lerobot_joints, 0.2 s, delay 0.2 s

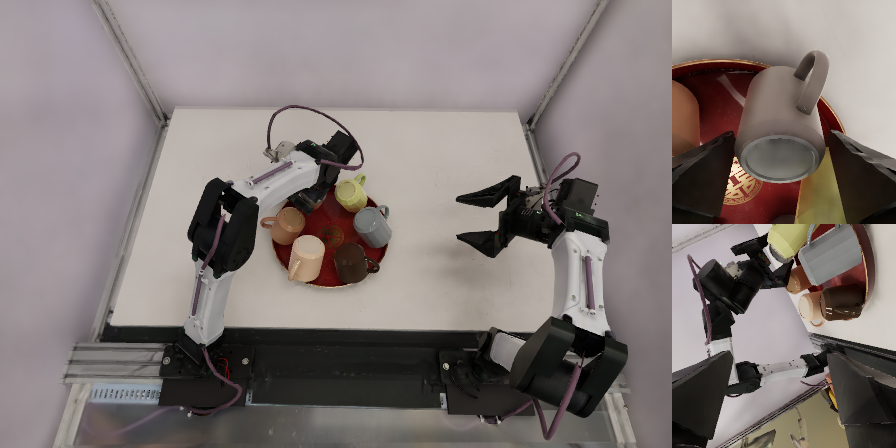R joints -22 66 53 -49 -59 46, 252 -237 232, 55 71 -45, -47 -18 -87, 86. L joints -36 122 100 -53 -35 -90, 413 92 83, 46 36 -81, 81 -54 23, 83. Camera -181 16 939, 50 1 -86, 2 -100 0
{"right_j1.pos": -22.2, "right_j2.pos": 65.6, "right_j3.pos": 52.8, "right_j4.pos": -49.5, "right_j5.pos": -58.9, "right_j6.pos": 46.5, "right_grip.pos": 100, "left_j1.pos": -36.5, "left_j2.pos": 121.5, "left_j3.pos": 99.5, "left_j4.pos": -53.0, "left_j5.pos": -35.4, "left_j6.pos": -89.8, "left_grip.pos": 95}

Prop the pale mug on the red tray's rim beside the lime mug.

{"right_j1.pos": -22.2, "right_j2.pos": 65.6, "right_j3.pos": 52.8, "right_j4.pos": -49.5, "right_j5.pos": -58.9, "right_j6.pos": 46.5, "right_grip.pos": 100, "left_j1.pos": -37.2, "left_j2.pos": 119.8, "left_j3.pos": 102.7, "left_j4.pos": -57.7, "left_j5.pos": -35.3, "left_j6.pos": -90.8, "left_grip.pos": 97}
